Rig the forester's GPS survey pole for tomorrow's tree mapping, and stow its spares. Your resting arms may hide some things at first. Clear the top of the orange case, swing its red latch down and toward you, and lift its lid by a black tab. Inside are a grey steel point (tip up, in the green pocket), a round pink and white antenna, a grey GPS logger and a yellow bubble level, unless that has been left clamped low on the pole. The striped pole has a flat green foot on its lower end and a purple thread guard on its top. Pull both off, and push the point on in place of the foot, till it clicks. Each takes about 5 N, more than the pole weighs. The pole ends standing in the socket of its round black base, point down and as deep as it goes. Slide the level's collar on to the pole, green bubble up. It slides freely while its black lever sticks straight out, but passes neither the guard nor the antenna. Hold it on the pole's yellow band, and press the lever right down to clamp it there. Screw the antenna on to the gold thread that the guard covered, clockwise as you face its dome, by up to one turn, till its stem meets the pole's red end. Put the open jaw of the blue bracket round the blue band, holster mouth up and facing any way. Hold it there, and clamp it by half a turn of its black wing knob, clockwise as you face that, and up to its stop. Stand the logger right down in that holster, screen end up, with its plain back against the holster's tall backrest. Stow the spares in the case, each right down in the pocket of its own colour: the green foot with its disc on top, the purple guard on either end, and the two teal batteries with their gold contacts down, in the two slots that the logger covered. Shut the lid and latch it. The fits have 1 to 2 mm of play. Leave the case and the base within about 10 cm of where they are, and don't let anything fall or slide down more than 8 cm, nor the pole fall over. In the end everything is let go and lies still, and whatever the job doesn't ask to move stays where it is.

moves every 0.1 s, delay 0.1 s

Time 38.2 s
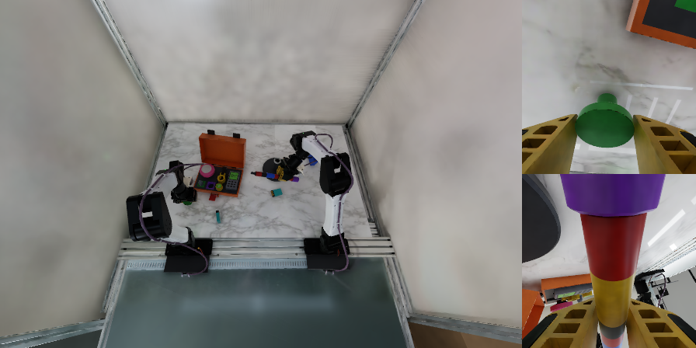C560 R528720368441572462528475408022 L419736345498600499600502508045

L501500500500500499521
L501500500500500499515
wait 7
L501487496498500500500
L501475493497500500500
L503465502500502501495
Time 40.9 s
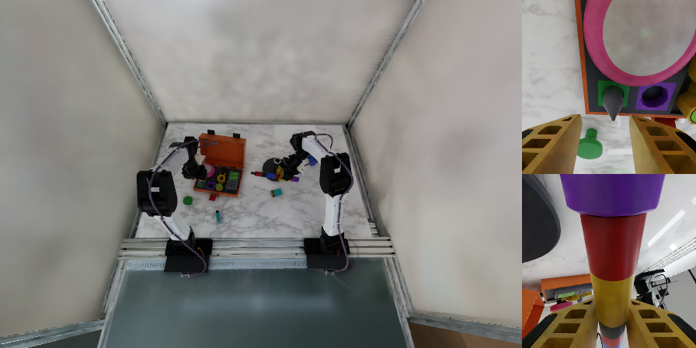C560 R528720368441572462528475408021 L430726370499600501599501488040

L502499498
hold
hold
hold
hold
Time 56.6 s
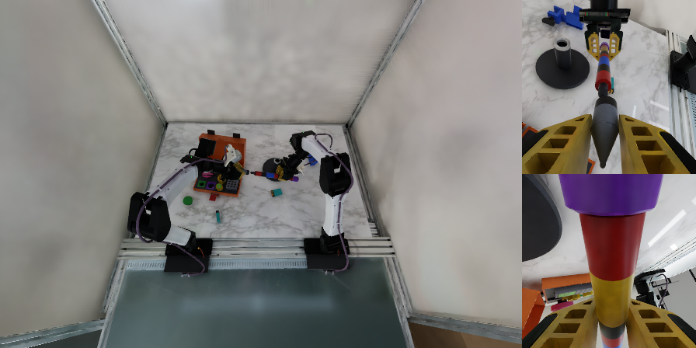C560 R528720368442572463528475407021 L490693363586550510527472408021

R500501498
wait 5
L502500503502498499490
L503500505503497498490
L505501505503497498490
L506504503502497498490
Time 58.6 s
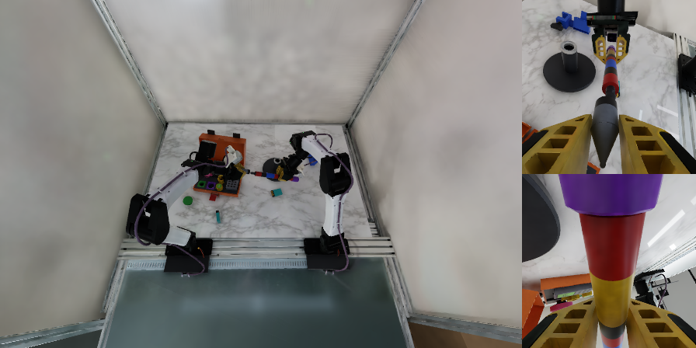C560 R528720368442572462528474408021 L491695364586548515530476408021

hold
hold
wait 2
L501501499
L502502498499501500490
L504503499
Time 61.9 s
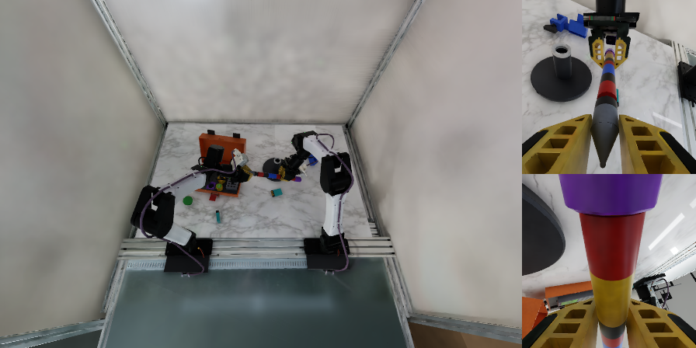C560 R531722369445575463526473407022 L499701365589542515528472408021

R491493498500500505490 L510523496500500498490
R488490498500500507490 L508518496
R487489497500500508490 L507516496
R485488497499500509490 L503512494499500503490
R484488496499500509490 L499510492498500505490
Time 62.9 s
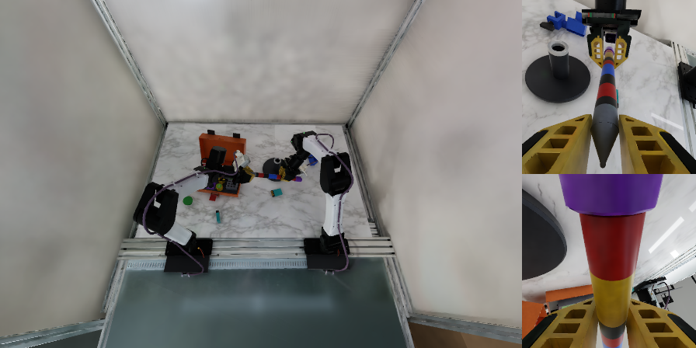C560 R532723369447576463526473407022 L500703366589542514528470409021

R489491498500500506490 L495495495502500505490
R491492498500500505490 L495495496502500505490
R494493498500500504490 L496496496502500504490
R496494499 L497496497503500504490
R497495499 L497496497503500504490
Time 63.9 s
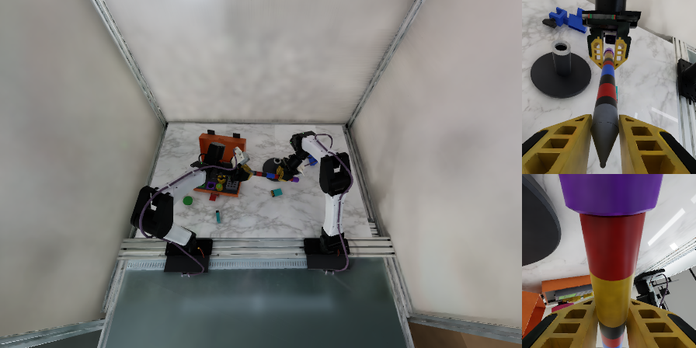C560 R528721368441572462527473408022 L498699365587547514530471409021

R502499500 L499498499504500501490
R502499500 L499498499504500501490
R502499500 L499499499504500501490
R502499500 L499499499504500501490
R503500500
R503500500
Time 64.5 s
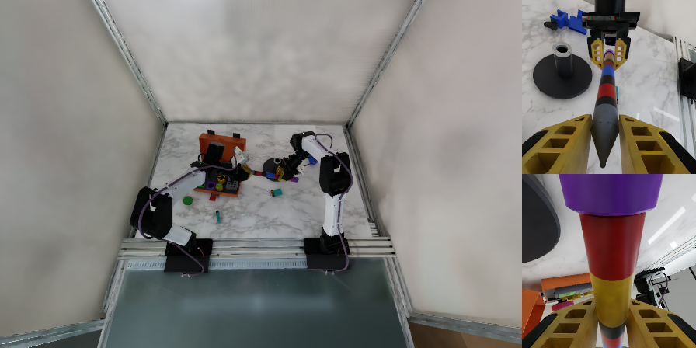C560 R528720368440571462528474408022 L498698365587547515530473408021

R503501500 L500503499
R503502500 L500504499
R504502500 L500504499
R504502500 L501504500
R503502500 L500503500
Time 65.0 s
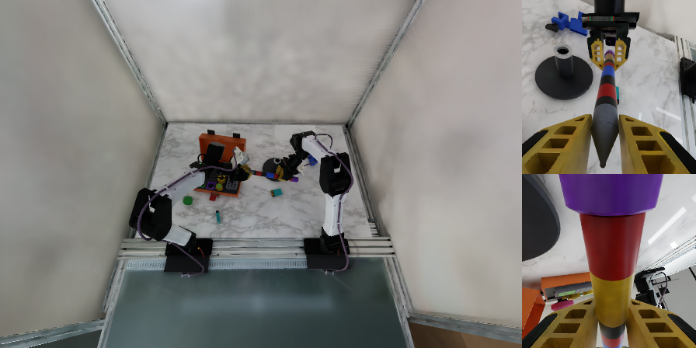C560 R528720368440571462528474407022 L498698365587547515530475408021

R503501500 L500503500
R503501500 L500502500
R503501500
R502501500
R502501501
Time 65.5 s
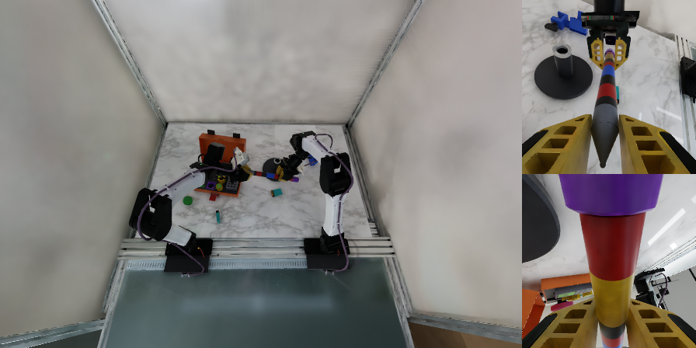C560 R528720368441571462528474408021 L498698365587547515530475408021

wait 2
L500501501499500500527
L500501501499500500527
L500501501499500500522
R503503503
R503504504
R503504504
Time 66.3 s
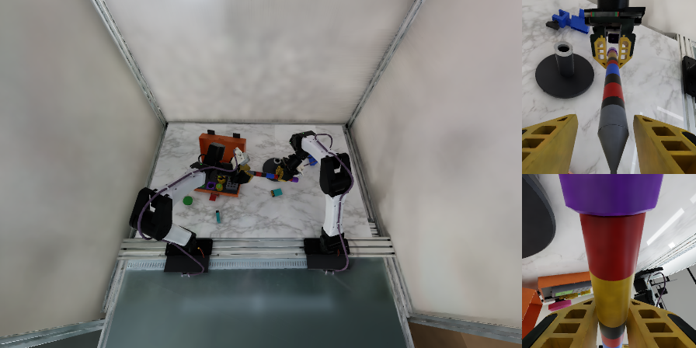C560 R528719367441571462529474408021 L498699365586548516531475408047

R503504503 L500498499
R502504503 L500498499
R502504503 L500498499
R502504503 L500497499
R502504503 L489495491497502500500
R502504502 L477493483495504501500
R502504502 L464489485493499504500
R502504502 L455483490493494505500
R501503502 L449487487489485510500
R501503502 L444497481483478515500
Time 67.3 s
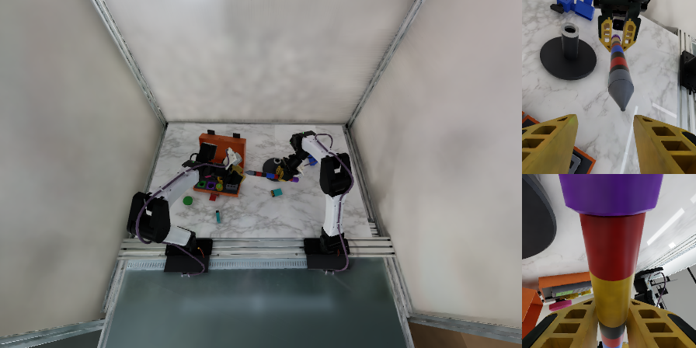C560 R528719367441571462529474408021 L487699364583553516536469412047

R500503502 L432511474477469522510
R500503502 L421521472473461526510
R500502502 L414529471471457529512
R499502501 L412536468469456529507
R499502501 L412542466468457529508
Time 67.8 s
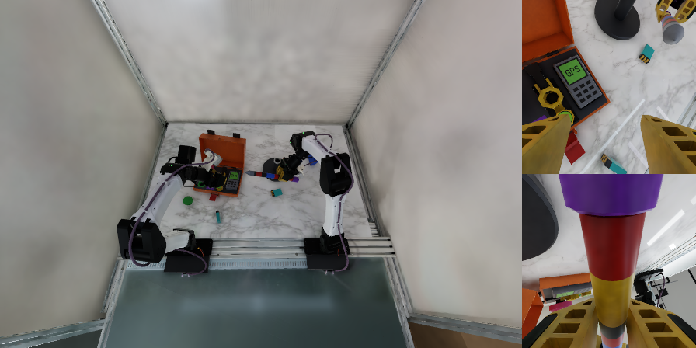C560 R528720368442572462529475408021 L462700359559574531573466441061

L412544465468458529500
L416545465469461528500
L421546465469464527500
L433546467470470523500
L444542468472474520500
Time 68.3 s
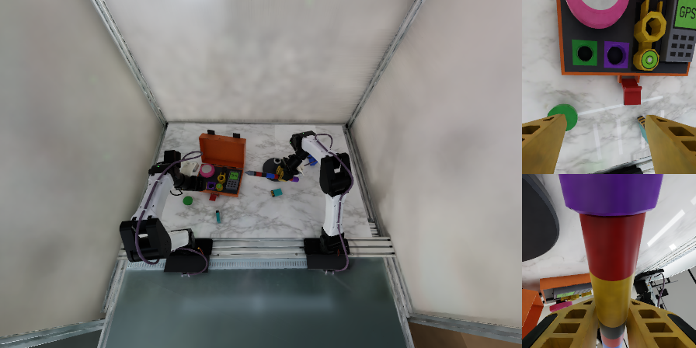C560 R528720368442572462529475408021 L432715353520595522598481493067

L461532472478482516500
L474524474482487513500
L484514479488492510500
L488507483492494507500
L491504486494496506500
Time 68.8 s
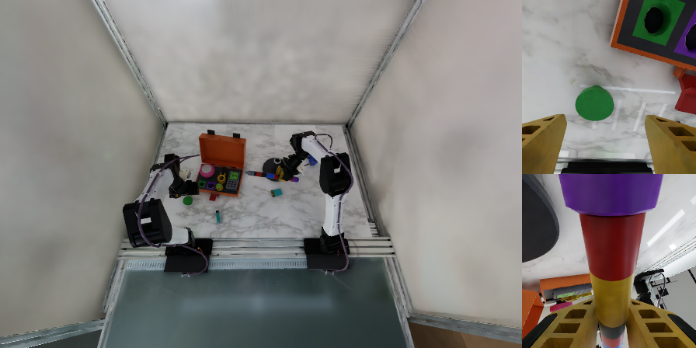C560 R528720368442572462528474408021 L422725348505600505599494513067

L492503487494497505500
L493503487494497504500
L494503487494498504500
L495503487495498503500
L497502488495498502500
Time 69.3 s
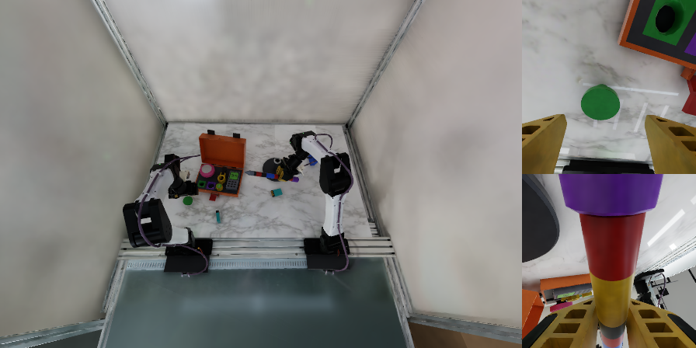C560 R528720368442572462528474408021 L420726347502600504599498515067

L498501491496499501500
L499499495
L500499497
hold
hold
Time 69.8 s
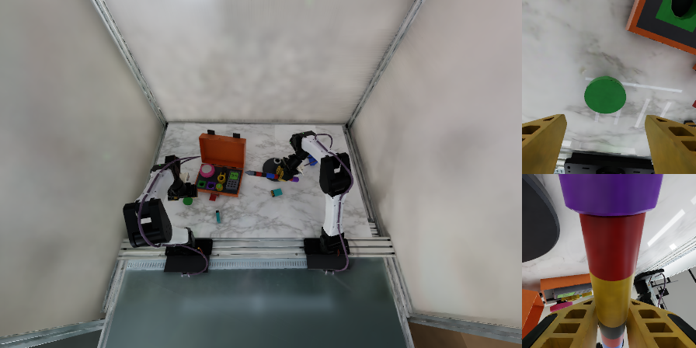C560 R528720368442572462528474408021 L420726344500600499599500516067

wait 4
L500499502
hold
hold
R503501502509491498490
R506502504518482496490
R507498507529471494490
R504493507538462492490
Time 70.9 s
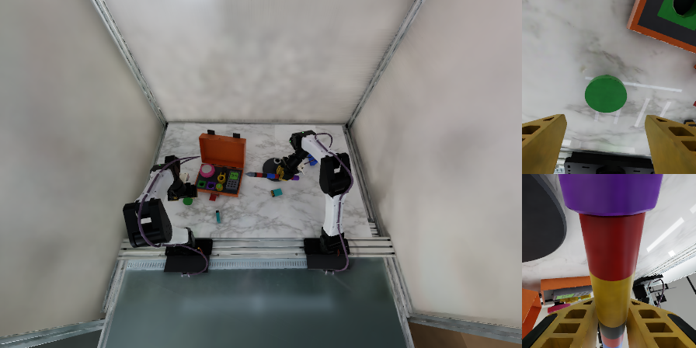C560 R529721369446576463534480408021 L420726344500600499599500517067

R501485511545455491490
R500476515550451490490
R499468520553449489490
R498466525555448487490
R496466527555448484490
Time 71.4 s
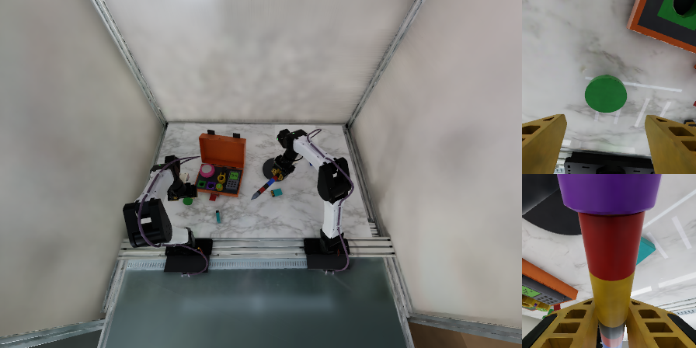C560 R527718370471594481577511437021 L420726344500600499599500517067

R495468529555448481490
R494469528555450478490
R493468530556451476490
R488464531557453475490
R484459532558454475490
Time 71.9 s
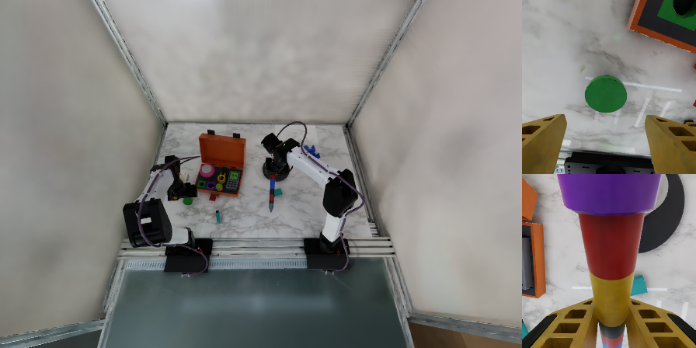C560 R521712373489597522599510506021 L420726344500600499599500517067

R479455532558455474490
R476452532559456474490
R473453528556457474490
R472454523554459474490
R475457520548465477490
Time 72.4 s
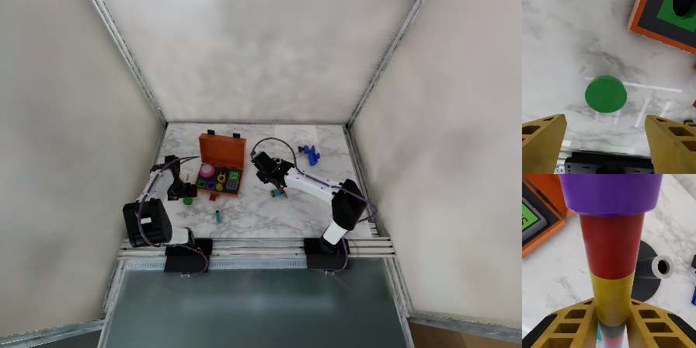C560 R513709375487578561573465559022 L420726344500600499599500517067

R479459517543470480490
R486459516535479487490
R491459514529486493490
R494457513524493499490
R497458512520498503490
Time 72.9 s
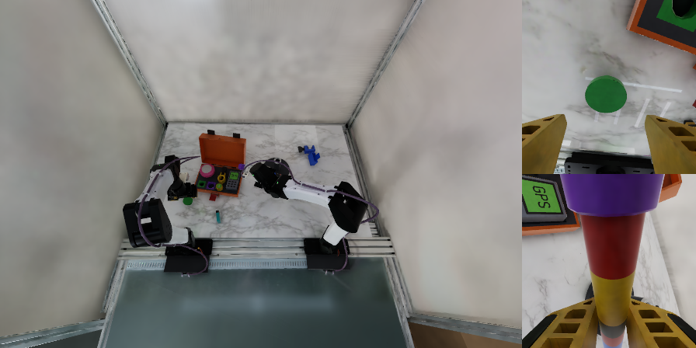C560 R506711376478564574534434567022 L420726344500600499599500517067

R499460511517501506490
R501462510515503507490
R502463509514503507490
R502464509514503507490
R501467509513503507490
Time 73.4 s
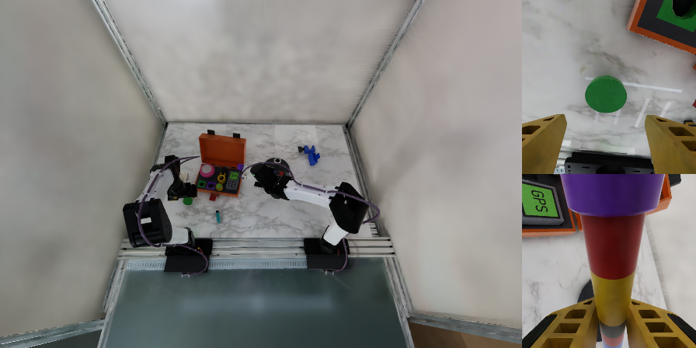C560 R506708376477560577531430564022 L420726344500600499599500517067

R498474508511503506490
R497484507507502505490
R496492504504501504490
R497496503502500503490
R498499501
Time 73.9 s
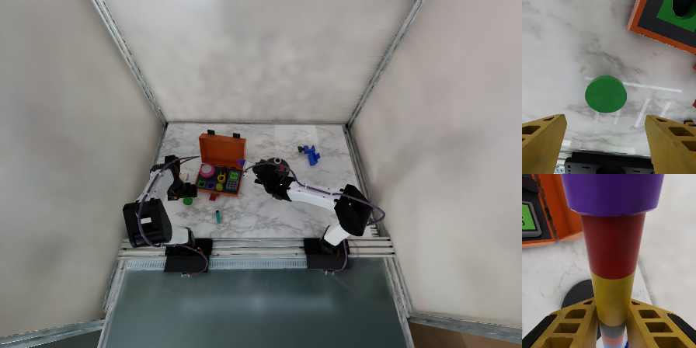C560 R506700378476551583536425556022 L420726344500600499599500517067

hold
hold
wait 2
L499507504502500500500
L499514508504500500500
L499515507503500500500
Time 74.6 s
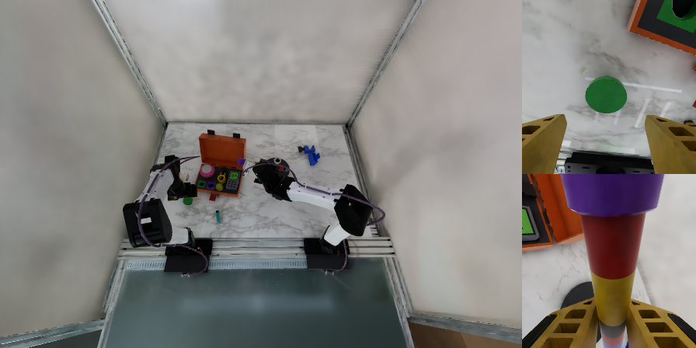C560 R505700379475549583537425555022 L419726345500600500599500517067

L500520502
L501521498
L501522496
L501518496
L501516496
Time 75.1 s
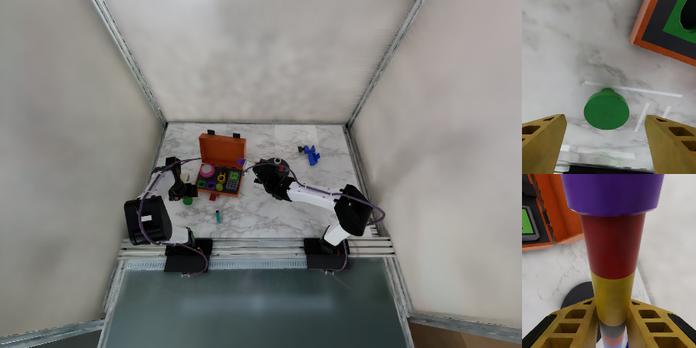C560 R505700379475549583537425555022 L419731346500600502599500517067

L502516494498501499500
L502517492496501499500
L503517491496501499500
L503516491496501499500
L502513491497501499500
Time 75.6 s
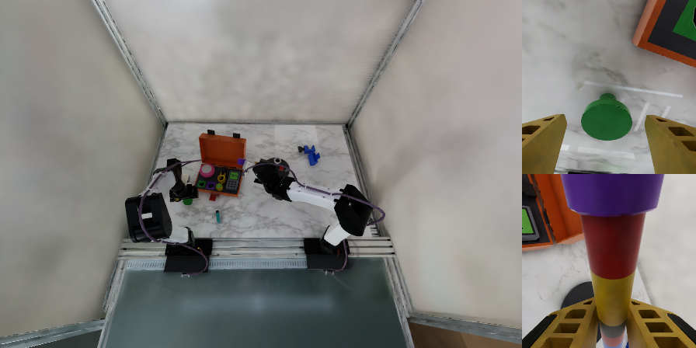C560 R505700379475549583537425555022 L419734346500600502598500517067

L502511493
L502509493
L502509493
L502509492497501499500
L502509492
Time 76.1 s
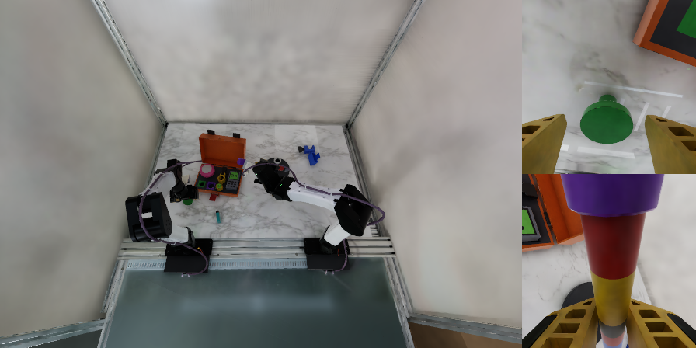C560 R505700379475550583537425555022 L419735346500600502598500518067

L502507493
L502504497
hold
hold
hold
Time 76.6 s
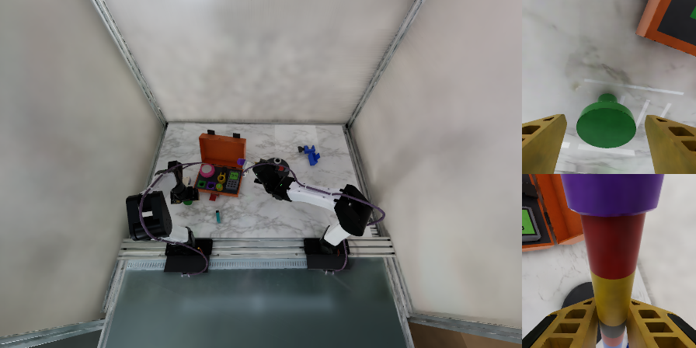C560 R505700379475550583537425556022 L419737345500600500599500517067

hold
hold
L501500499500501500460
L501500499500501500460
L501500499500501500460
L501500500500500500460
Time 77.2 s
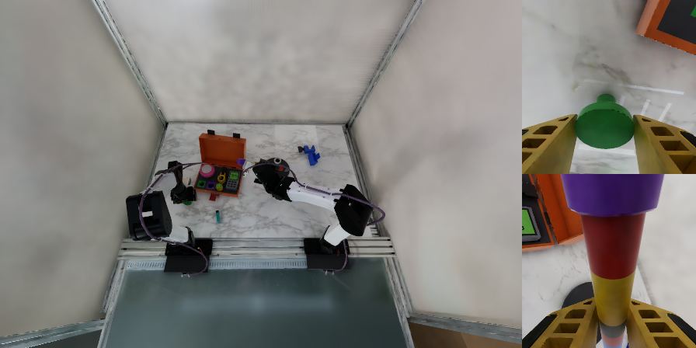C560 R505700379475550583537425556022 L419737345500600499599500517045

L500500500500500500460
L500500500500500500460
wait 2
L501488497499499500490
L502477494497498499490
L505469503498499499490
L508462514
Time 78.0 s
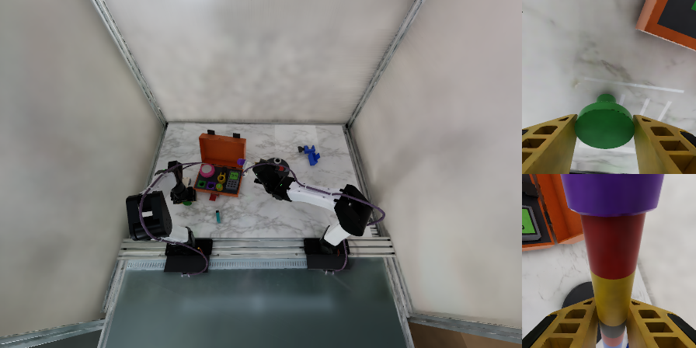C560 R505700379475550583536425556022 L419735344501600498599500516045

L518463535502503500490
L527468548501506500490
L530479551499506500490
L528485549499505500490
L519495533
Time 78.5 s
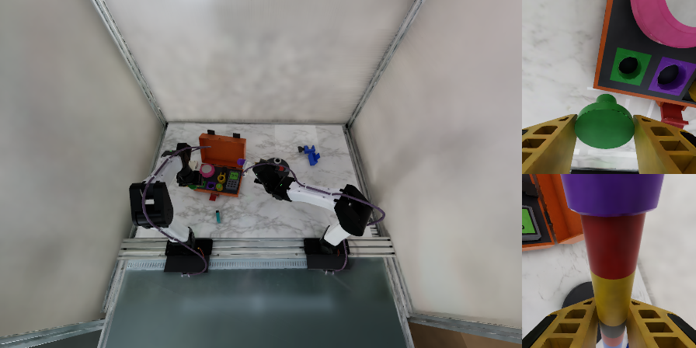C560 R505700379475550583536425556022 L427725363500600503600500506045

L512501522499500500490
L506509506497499500490
L503512501497498500490
L502507502
L502504502
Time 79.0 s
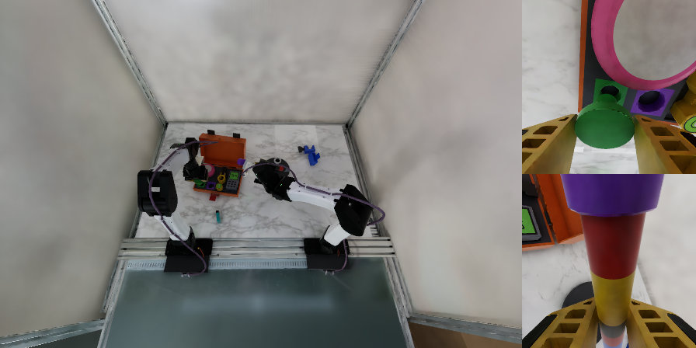C560 R505700379475550583536425556022 L431728369500600500600500503045

L502502502
L502501502
L502501501
L502501501
L501501501
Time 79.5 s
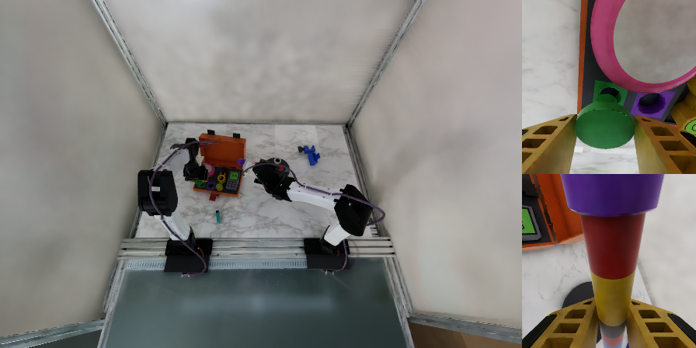C560 R505700379475550583536425556022 L431728369500600500600500503045

hold
hold
hold
hold
L501501501
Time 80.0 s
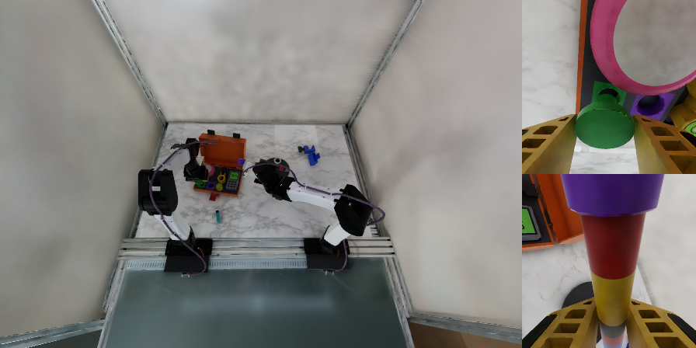C560 R505700379475550583536425556022 L431728369500600500600500505045

L502503501499501500490
L502505501
L502506501498501500490
L501505502
L500505502498501500490
L500504503
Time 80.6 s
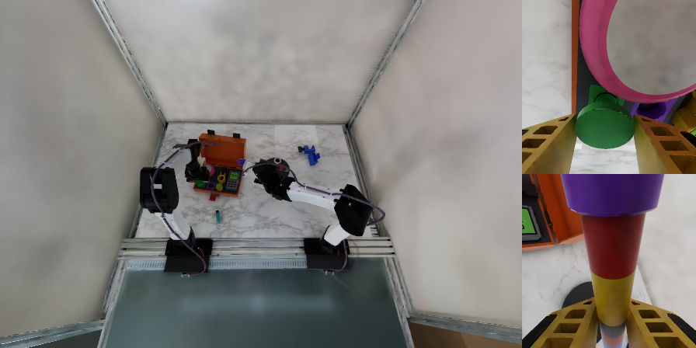C560 R505700379475550583536425556022 L432731369500600497600500504045

L500504503498501500490
L500501503
L500498503
L500496503
L500495502
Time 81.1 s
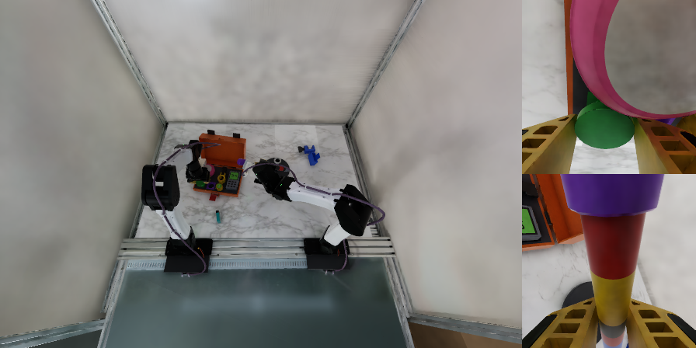C560 R505700379475550583536425556022 L432734369500600495600500504045

L500495502
L500495502
L500495502
L500496501
L500497501
hold
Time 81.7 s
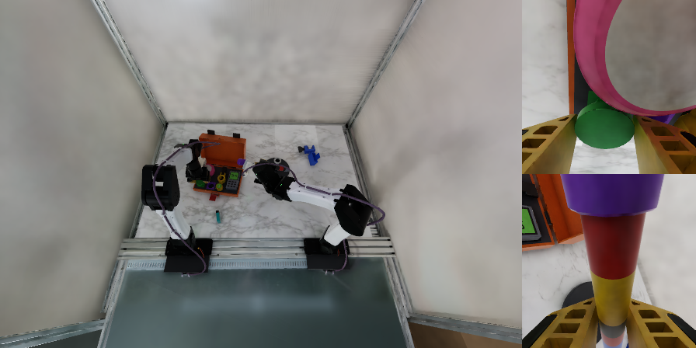C560 R505700379475550583536425556022 L432733369500600495600500504045

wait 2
L500501503503500500490
L500503505506500500490
L500505503506500500490
L500506499505499500490
L500504498505499500490
L500501499505499500490
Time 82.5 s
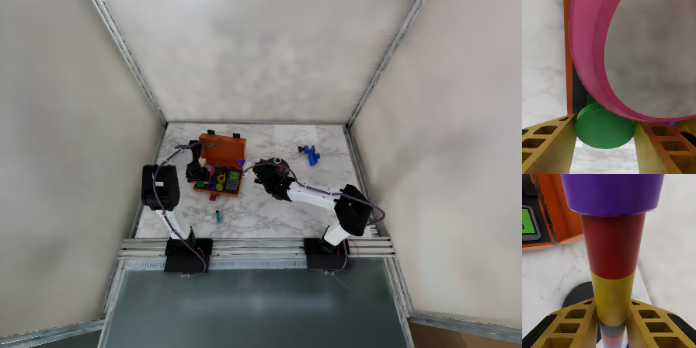C560 R505700379475550583536425556022 L432734369500600495600500504045

L499501499504499500490
L499501499504499500490
L499501498503499500490
L500501498503499500490
hold
hold
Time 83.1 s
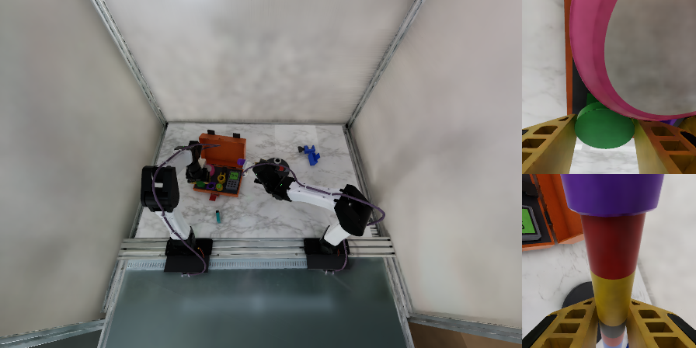C560 R505700379475550583536425556022 L432734369500600498600500504045

hold
hold
hold
hold
hold
L499500499500500500514
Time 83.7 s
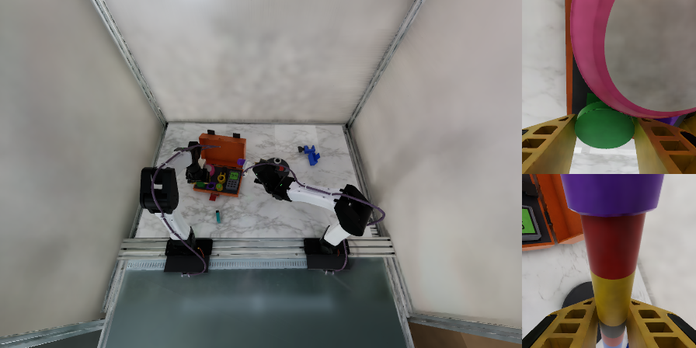C560 R505700379475550583536425556022 L432734369500600500600500504045

L499500499500500500510
L500500499499500500509
hold
L500498501
L500498501
L500498501
L500498501
L502486495497499498500
L505474489495497496500
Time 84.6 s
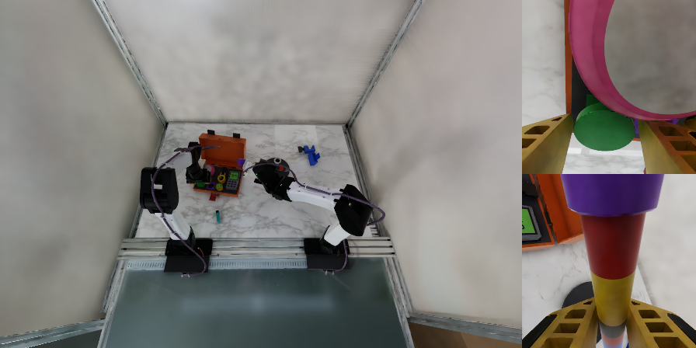C560 R505700379475550583536425556022 L432734369500600500600500504055

L517461489495491488500
L529452488496485481500
L544436494499477469500
L554425498500471459500
L562417500501469452500
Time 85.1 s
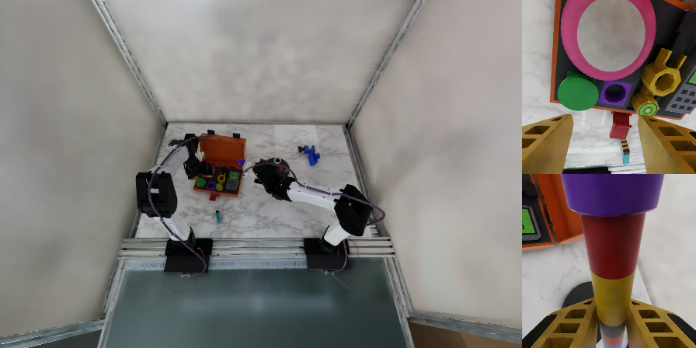C560 R505700379475550583536425556022 L441718370520598503596480518055

L565414500500470448500
L567419498498475448500
L567423498496479449500
L564438499494486456500
L563453498493491463500
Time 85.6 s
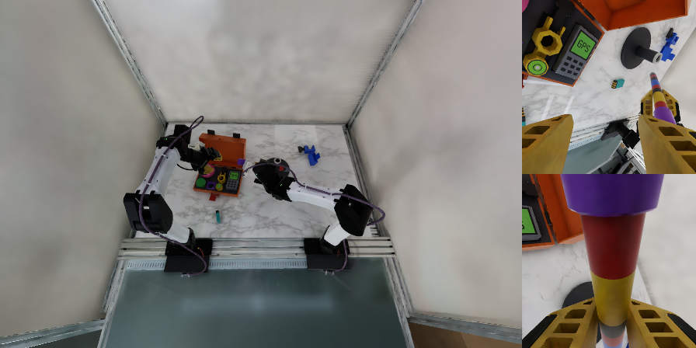C560 R505700379475550583536425556022 L462689370565573521559434546055

L550473497492496473500
L537485498493498481500
L521489502497498488500
L512491503501499492500
L507493503503500495500
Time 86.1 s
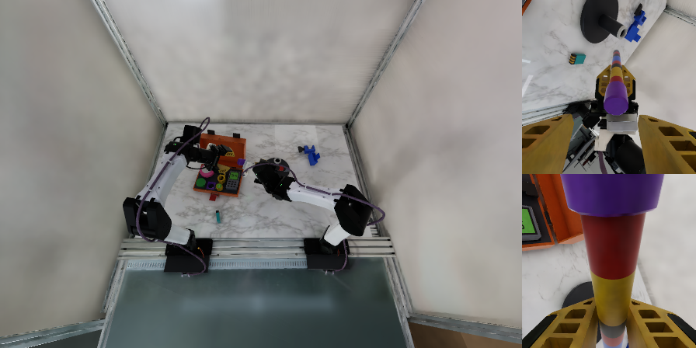C560 R505700379475550583536425556022 L477682368580556518538427558055

L505494501504501496500
L505494500504502496500
L505494500505502496500
L504495500504502497500
L503496501503501498500
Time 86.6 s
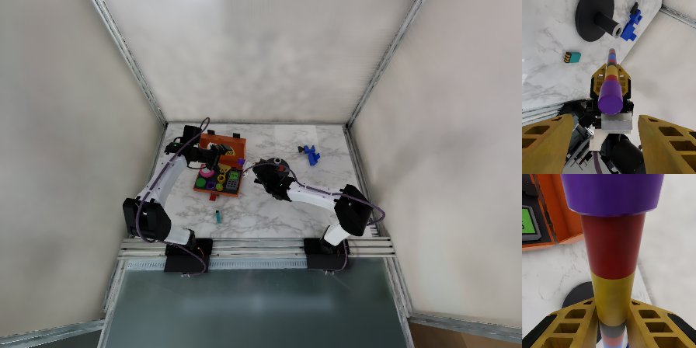C560 R505700379475550583536425556022 L478681369582554519535426557055

L502498501
hold
hold
hold
hold
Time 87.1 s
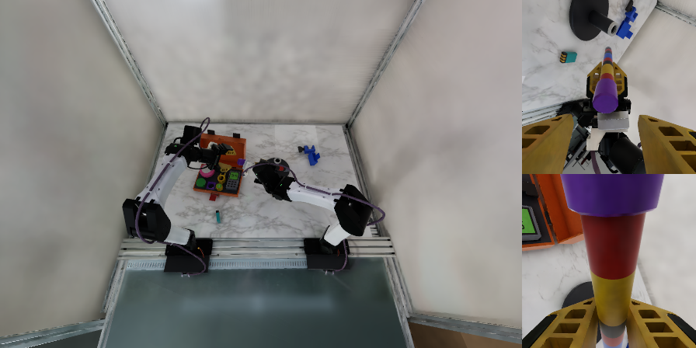C560 R505700379475550583536425556022 L478681369583552520534424555055

L506503502501499500500
L511505505
L511505506
L509505508502498501500
L506508509501497502500
L506511508500497503500
